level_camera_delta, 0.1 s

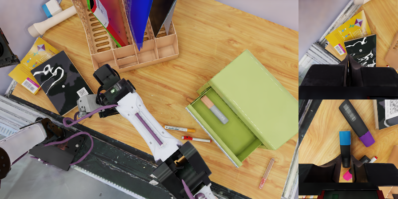R -128 732 92, -44 89 -14, -29 0 96, 27. L -436 596 231, -15 90 40, 93 0 36, 0. Camera 749, 0 99 16, 100 0 0

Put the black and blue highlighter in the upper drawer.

R519455488492507495473 L500500500
